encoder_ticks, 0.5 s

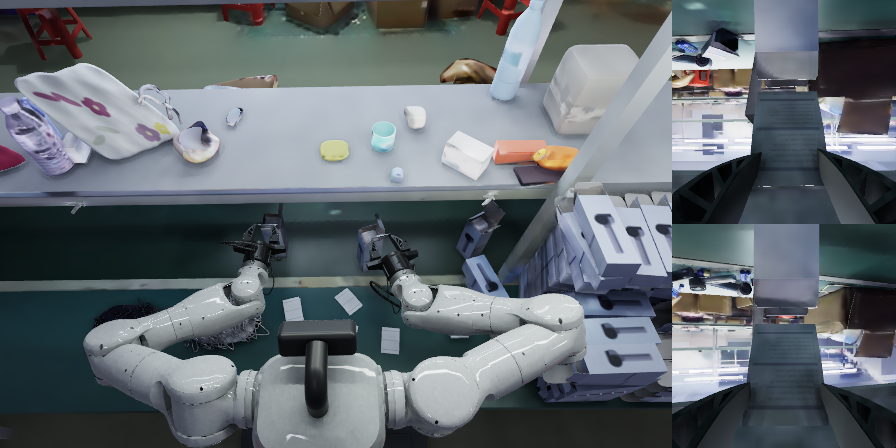R joints -1 -23 -40 -125 -105 21 45, 487 -160 283, 93 27 -24, -28 96 0, 51. L joints 41 -29 -9 -117 111 9 -55, 538 194 277, 98 -3 -21, 3 100 1, 51. Camera -154 -40 1290, 57 1 -82, 0 -100 -2
2042,1789,1596,631,857,2284,2559,51,2514,1719,1951,717,3312,2147,1426,51

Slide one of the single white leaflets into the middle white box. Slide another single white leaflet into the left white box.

1966,1689,1601,750,864,2356,2556,11,2534,1656,1967,832,3331,2189,1468,10
